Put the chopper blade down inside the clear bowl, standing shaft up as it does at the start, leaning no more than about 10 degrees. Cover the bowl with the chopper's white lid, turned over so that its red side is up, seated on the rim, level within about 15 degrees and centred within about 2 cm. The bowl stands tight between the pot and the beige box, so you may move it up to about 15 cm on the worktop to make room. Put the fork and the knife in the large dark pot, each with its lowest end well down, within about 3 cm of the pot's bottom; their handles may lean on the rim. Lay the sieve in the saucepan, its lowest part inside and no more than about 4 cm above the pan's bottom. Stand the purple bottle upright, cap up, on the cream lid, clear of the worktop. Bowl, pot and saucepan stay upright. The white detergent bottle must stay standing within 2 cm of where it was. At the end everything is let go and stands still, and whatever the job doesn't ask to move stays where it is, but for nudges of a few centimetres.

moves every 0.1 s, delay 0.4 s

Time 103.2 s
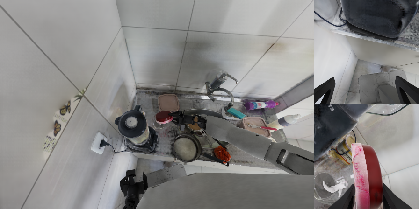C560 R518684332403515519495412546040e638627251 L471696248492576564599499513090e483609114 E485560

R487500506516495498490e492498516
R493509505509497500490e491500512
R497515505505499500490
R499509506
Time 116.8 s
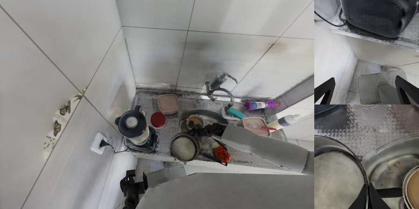C560 R556710311444581515544514589006e657611241 L471696248492576564599499513090e483609114 E485560

R487497509500498501495
R487498507
R487498508500498500495
R490497506
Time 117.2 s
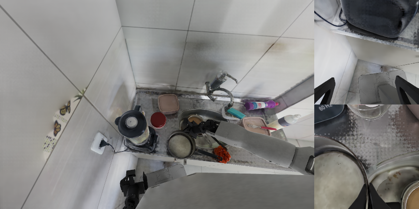C560 R548710315443581513540513591006e652616245 L471696248492576564599499513090e483609114 E485560

R492497503
R493498503499499501495
R492498504
R490498505500498501495
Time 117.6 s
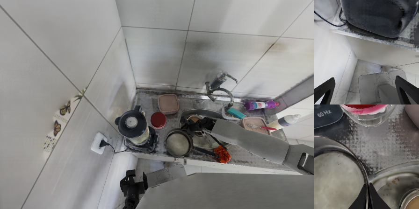C560 R544710318443581512537513592006e649618247 L471696248492576564599499513090e483609114 E485560

R491498505
R492497504
R495498502
R497498501
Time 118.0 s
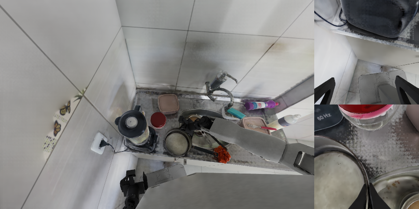C560 R542710319443581511536513592006e647619248 L471696248492576564599499513090e483609114 E485560

R498498500
R498498500
R498498500
R498498500
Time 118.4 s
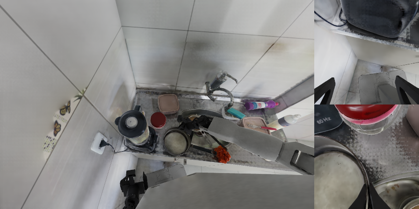C560 R540710320443581510535513593006e646620249 L471696248492576564599499513090e483609114 E485560

R499498500
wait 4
R500499500500500500535
R500499500500500500535
R501499501501500499527
R501499501501500499507
hold
hold
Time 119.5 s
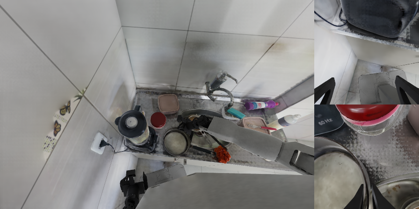C560 R539710319442581509535515593033e646621250 L471696248492576564599499513090e483609114 E485560

hold
R502483500
R504467499
R512457497502502501500
R524458499504505501500
R530473490504506501500
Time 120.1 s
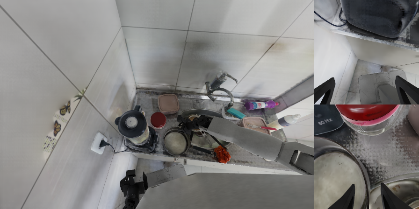C560 R539710319442581509535514593040e646620249 L471696248492576564599499513090e483609114 E485560

R521490487502504500500
R522495486502505500500
R520490489503506502500
R522488491504506501500
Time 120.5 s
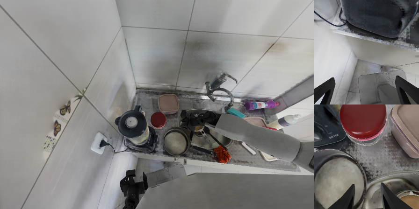C560 R544692322441579517539509591040e654613248 L471696248492576564599499513090e483609114 E485560

R516496492501503499500e510488488
R511497492501502500500e507491489
R508495492502503502500
R510494493502503502500
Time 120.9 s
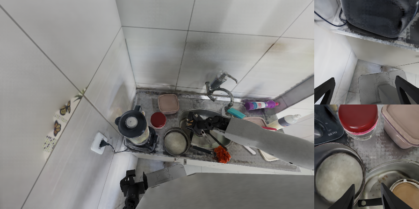C560 R552689319442577526546505588040e661605242 L471696248492576564599499513090e483609114 E485560

R511497493500503500500
R509497496501502500500
R507496497501502501500
R506496496501502501500
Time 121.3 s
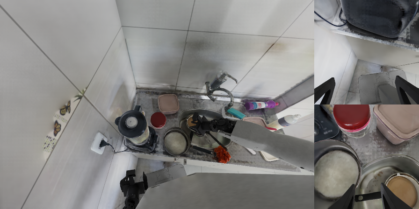C560 R557686317443575532551503586040e665600238 L471696248492576564599499513090e483609114 E485560

R507496496501502500500
R506496496
R503498497
R501499499
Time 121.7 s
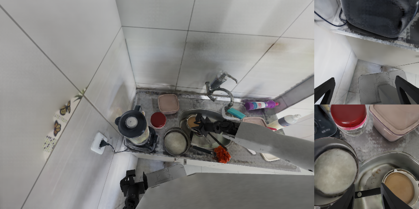C560 R561686317444575535554501584040e668597237 L471696248492576564599499513090e483609114 E485560

hold
hold
hold
hold
